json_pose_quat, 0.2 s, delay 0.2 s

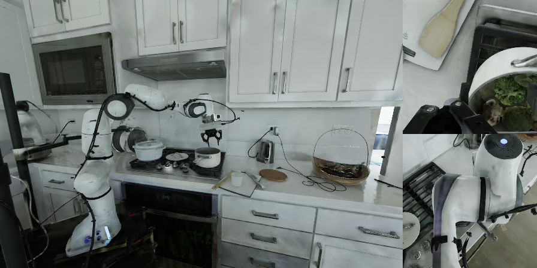R 657 -74 235, 26 1 -97, -75 64 -19, 59. Camera 55 -817 473, 55 82 -17, 83 -56 0
{"arm": {"position": [0.657, -0.074, 0.235], "rotation": [0.119, -0.423, 0.897, -0.049], "gripper": 0.059}}

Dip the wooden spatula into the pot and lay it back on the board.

{"arm": {"position": [0.578, -0.154, 0.192], "rotation": [0.249, -0.222, 0.943, 0.014], "gripper": 0.058}}
